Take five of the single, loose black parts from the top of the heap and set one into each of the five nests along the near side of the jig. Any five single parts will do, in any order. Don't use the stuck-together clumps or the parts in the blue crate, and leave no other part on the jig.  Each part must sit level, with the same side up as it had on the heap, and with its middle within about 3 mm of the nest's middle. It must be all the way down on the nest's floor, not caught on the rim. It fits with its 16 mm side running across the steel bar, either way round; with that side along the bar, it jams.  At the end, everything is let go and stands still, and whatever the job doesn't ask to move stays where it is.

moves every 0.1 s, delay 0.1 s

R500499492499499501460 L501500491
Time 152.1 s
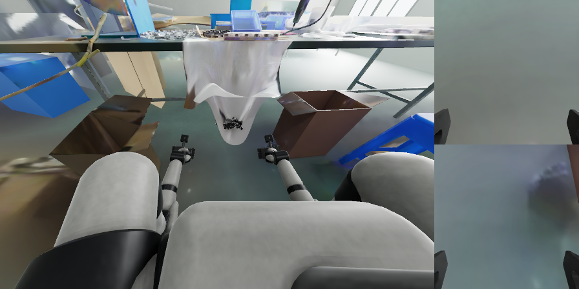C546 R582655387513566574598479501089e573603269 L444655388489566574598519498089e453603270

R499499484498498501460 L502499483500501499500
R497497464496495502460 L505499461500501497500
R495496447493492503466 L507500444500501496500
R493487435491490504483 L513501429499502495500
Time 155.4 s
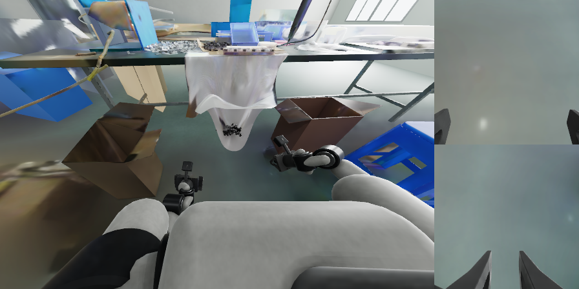C546 R568623336478582553593500537021e612578239 L466649331507564576600500490089e457605212

R500478500e499479499 L499479500e500478500
R500478500e499479499 L499479499e500478500
R501477500e500478499 L499479499e500477500
R501477500e500478499 L499478500e500477500
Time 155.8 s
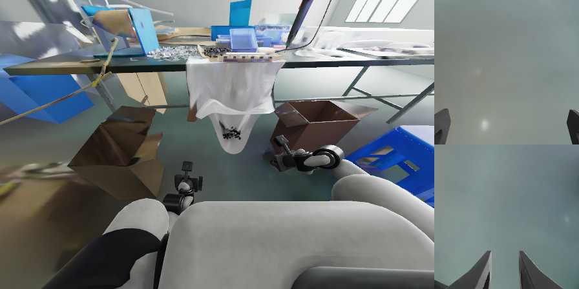C545 R571623344477582553592500539021e618579249 L469649337506564576600500493089e463605218

R501477500e500478499 L499478500e500478500
R500478500e499479499 L499479499e500478500
R500478500e499479499 L499479499e500478500
R501478500e499478499 L499478500e500478500
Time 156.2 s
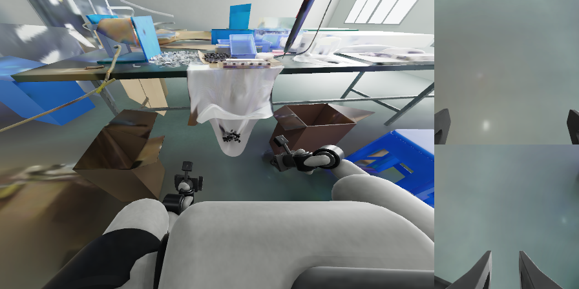C546 R568623339478582553592500538021e614579243 L467650333507564576600500491089e459606214

R501477500e500478499 L499478500e500477500
R501478500e499478499 L499478500e500477500
R501478500e499478499 L499479499e500477500
R500478500e500479499 L499479499e500478500
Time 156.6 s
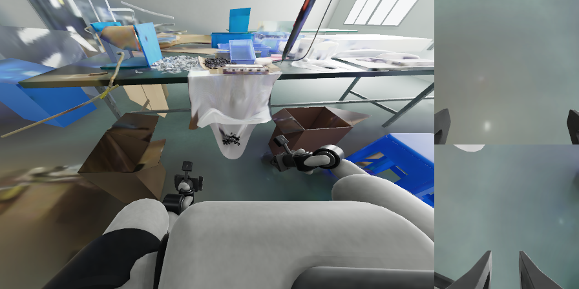C546 R567623338478582553592500538021e612579242 L465650332507564576600500491089e457606213

R500478499e499479499 L499479499e500478500
R501478500e500479499 L499478500e500478500
R501478500e499479499 L499478500e500478500
R500478500e499479499 L499479500e500478500
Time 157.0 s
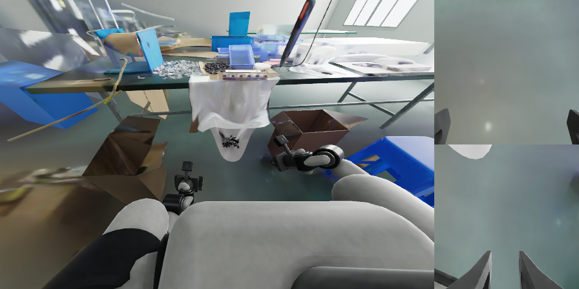C546 R569623342477582553592500539021e615579246 L468649336506564576600500492089e460605216

R500478499e499478499 L499478500e500477500
R500478500e500478499 L499479499e500477500
R500478499e499479499 L499479499e500478500
R500478499e499479499 L499479499e500478500
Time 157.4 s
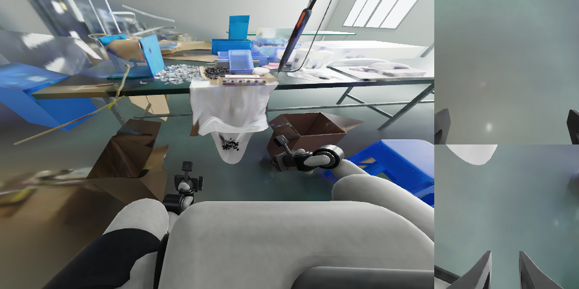C546 R569623340477582553592500539021e615579245 L467649334506564576600500492089e460605215

R501478500e499479499 L499479499e500478500
R501478500e499479499 L499479500e500478500
R501478500e499479499 L499479500e500478500
R501478500e500478499 L499479499e500478500
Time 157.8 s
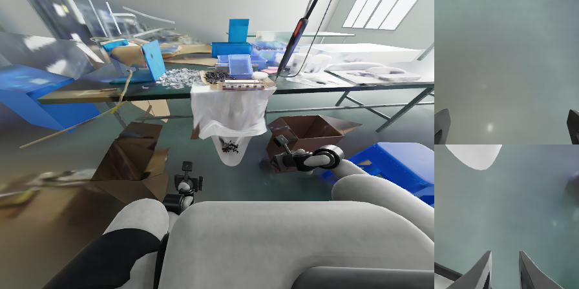C546 R568626335477582553592501539021e615581239 L467652328506564576600500492089e460608209

R500477500e500478499 L499479499e500478500
R501478500e499479499 L499479500e500478500
R501478500e499478499 L499478500e500477500
R501477500e499478499 L499478499e500477500
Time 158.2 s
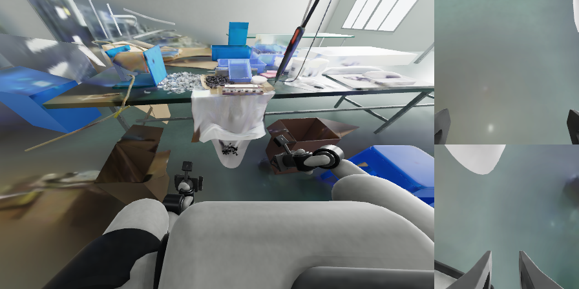C546 R570620340477582553592500539021e616576245 L468646333506564576600500492089e462603214

R501477500e500478499 L499479499e500478500
R500478500e499479499 L499479500e500478500
R500478500e499478499 L499479500e500478500
R501477500e500478499 L499478499e500477500
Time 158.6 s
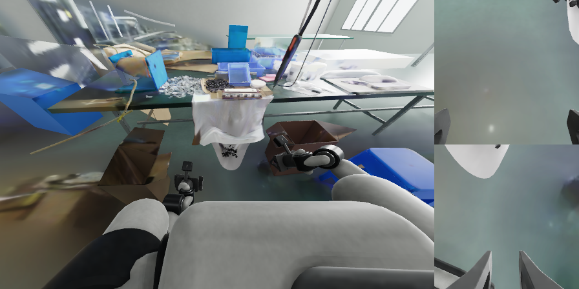C545 R574619339478582553593500537021e619575243 L472645334507564576600500490089e464602215

R501477500e500478499 L499479499e500477500
R500478500e499478499 L499479500e500478500
R501477500e499478499 L499479500e500478500
R501477500e499478499 L499479499e500478500
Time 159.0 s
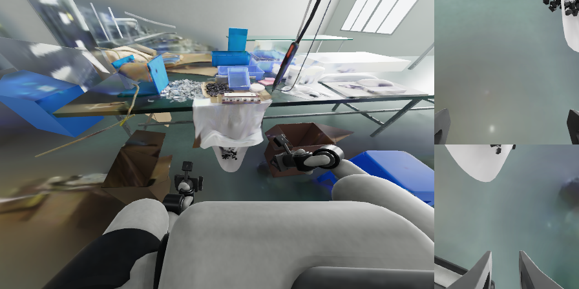C546 R569622341478582553592500538021e615577245 L468648335507564576600500491089e460604215

R500478500e499478499 L499479499e501478500
R500477500e499478499 L499479499e500477500
R501477500e499478499 L499478500e500477500
R501477500e500478499 L499479500e500478500
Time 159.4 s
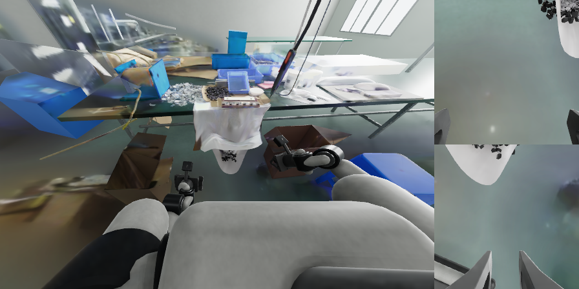C545 R567621338478582553593500537021e612577242 L466647333508564576600500490089e456603214

R500478500e500479499 L499479499e500478500
R500478500e499479499 L499479499e500478500
R501477500e499478499 L499479499e500477500
R501477500e500478499 L499478500e500477500
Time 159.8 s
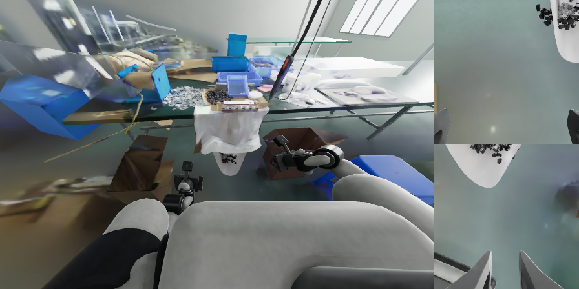C546 R569621339477582553592500539021e615577243 L467648332506564576600500492089e460604213

R500477500e499478499 L499478500e500477500
R500477500e499478499 L499478500e500478500
R500483500e500484499 L499485499e500484500
R501491500e499492499 L499492499e500491500
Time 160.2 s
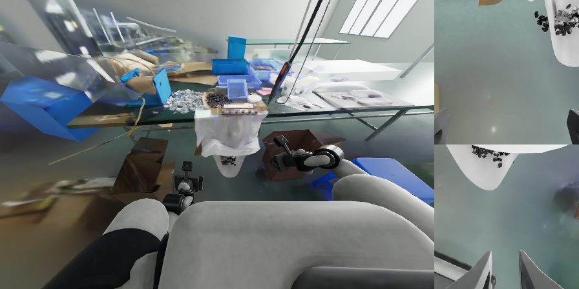C545 R569620342478582553592501538021e614576246 L467646336507564576600500491089e459603217

R501496500e499497499 L499497499e500496500
R501498500e499499499 Le500498500
Re499499499 Le500498500
Re499499499 Le501498500
hold
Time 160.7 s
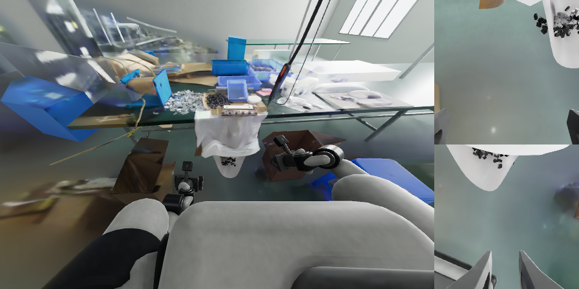C545 R569621340478582553593501538021e614577244 L467647334507564576600500491089e459604215

hold
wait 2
R500492500e500491500 L500492501e501492501
R500485500e500484500 L500485500e501485500
R500479500e500479500 L500480500e500479500
